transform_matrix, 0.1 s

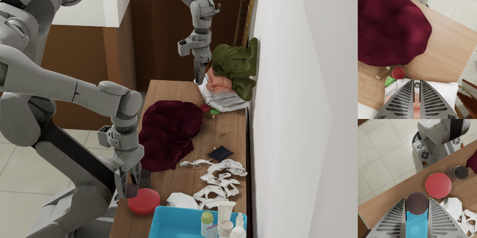R 424 -389 159, 0 0 -100, 40 92 0, 54. L 528 364 104, -1 1 -100, -51 86 2, 13. Camera 787 -1484 1261, -15 79 -59, 98 18 0
right matrix: -0.916 0.402 -0.003 0.424 0.402 0.916 0.002 -0.389 0.003 0.000 -1.000 0.159; gripper: 0.054
left matrix: -0.861 -0.509 -0.014 0.528 -0.509 0.861 0.011 0.364 0.006 0.016 -1.000 0.104; gripper: 0.013

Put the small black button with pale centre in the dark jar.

right matrix: -0.915 0.403 -0.002 0.424 0.403 0.915 0.003 -0.389 0.003 0.002 -1.000 0.159; gripper: 0.040
left matrix: -0.862 -0.507 0.002 0.534 -0.507 0.862 0.001 0.360 -0.002 0.000 -1.000 0.112; gripper: 0.011
